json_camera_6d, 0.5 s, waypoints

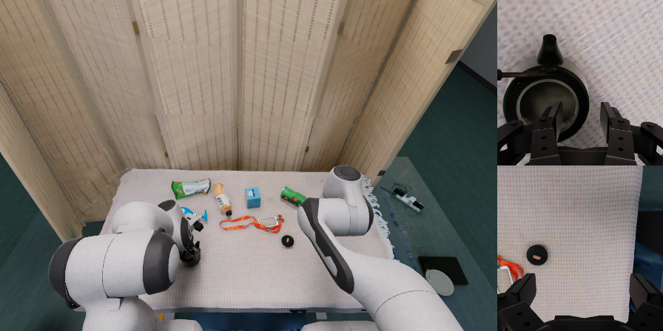R 255 242 888, 0 68 73, 2 73 -68, 85. L -244 386 1081, 13 75 65, 83 27 -49, 37. Camera 1134, 2 -68 -73
{"right": {"position": [0.255, 0.242, 0.888], "rotation": [1.000, -0.011, 0.016, 0.018, 0.729, -0.685], "gripper": 0.085}, "left": {"position": [-0.244, 0.386, 1.081], "rotation": [0.541, -0.601, 0.588, 0.830, 0.271, -0.487], "gripper": 0.037}}

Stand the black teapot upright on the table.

{"right": {"position": [0.255, 0.242, 0.888], "rotation": [1.000, -0.011, 0.016, 0.018, 0.729, -0.685], "gripper": 0.085}, "left": {"position": [-0.241, 0.403, 1.099], "rotation": [0.537, -0.607, 0.586, 0.833, 0.269, -0.483], "gripper": 0.037}}
